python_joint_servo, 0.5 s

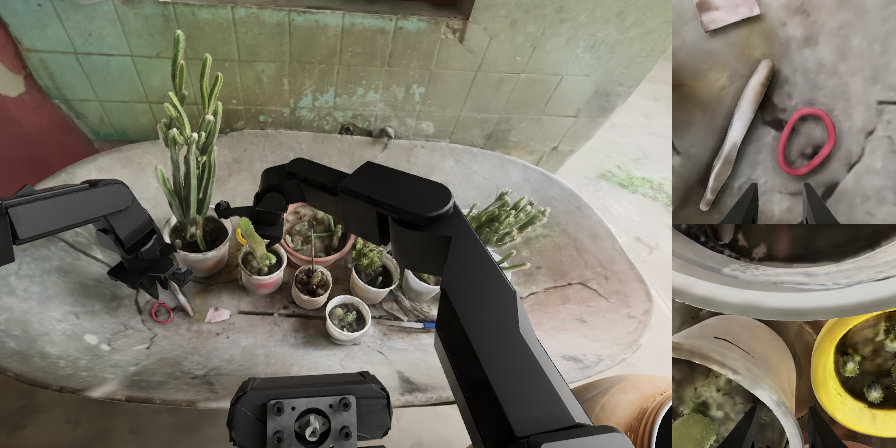R joints -81 -3 103 -40 -84 45 60, 524 81 83, -7 22 -97, 100 -2 -8, 25. L joints 93 -44 -114 83 31 -72 -18, 413 275 89, -14 -5 -99, -86 50 9, 22. Camera 46 8 720, 64 -12 -76, -9 -99 8
right.servo_j([-1.406, -0.055, 1.805, -0.706, -1.472, 0.781, 1.046])
right.gripper.move(0.025)
left.servo_j([1.618, -0.772, -1.998, 1.451, 0.547, -1.249, -0.312])
left.gripper.move(0.022)

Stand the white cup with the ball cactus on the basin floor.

right.servo_j([-1.501, 0.021, 1.772, -0.812, -1.581, 0.773, 1.156])
right.gripper.move(0.026)
left.servo_j([1.574, -0.767, -1.994, 1.451, 0.498, -1.216, -0.290])
